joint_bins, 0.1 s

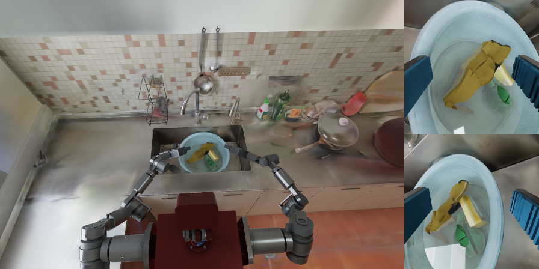R joints 143 -66 33 56 -112 31 30, 603 -237 208, 67 44 -60, 0 -81 -59, 74. L joints -119 -101 125 -63 -14 42 -36, 619 74 189, 59 -50 -63, -14 -84 53, 74. Camera -97 -2 1413, 56 -3 -83, -5 -100 1

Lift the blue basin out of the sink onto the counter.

128 128 128 128 128 128 128 255 128 133 129 127 123 128 121 255
